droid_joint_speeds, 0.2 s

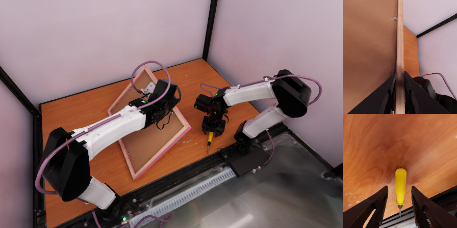R joints 31 70 29 -49 0 74, 132 -225 22, -1 0 -100, -69 -72 0, 44. L joints -63 83 65 -20 -21 -70, 243 -47 235, 65 -50 -57, 1 -75 66, 15. Camera -250 178 782, 59 -29 -76, -44 -90 0

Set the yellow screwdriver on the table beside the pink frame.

[0.01, 0.00, -0.01, 0.00, 0.00, 0.01, 0.49, 0.00, 0.00, 0.00, 0.00, 0.00, 0.00, 1.00]
